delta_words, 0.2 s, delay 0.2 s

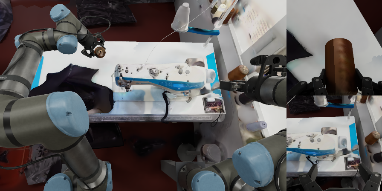R 354 544 229, -2 88 48, 100 2 1, 87. L -204 835 530, 35 94 4, 63 -27 72, 58. Camera 962, 5 95 31, 100 -5 0

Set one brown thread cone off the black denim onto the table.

L right 124 down 4 away 55 tipnear 22 ccw 16 tipright 15 close 33
